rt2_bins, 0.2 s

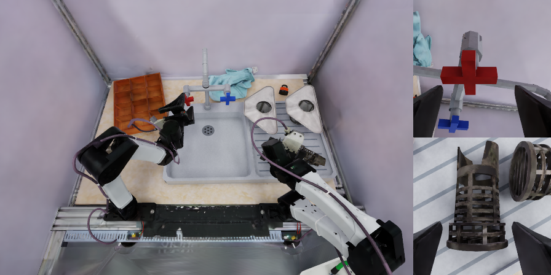R 207 -298 89, 69 -37 -62, -47 -88 1, 87. L 403 85 201, 100 3 1, -2 27 96, 86. Camera -128 -28 855, 49 3 -87, 1 -100 -3

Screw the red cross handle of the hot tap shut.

0 125 126 135 125 133 128 0 139 129 127 128 129 129 0
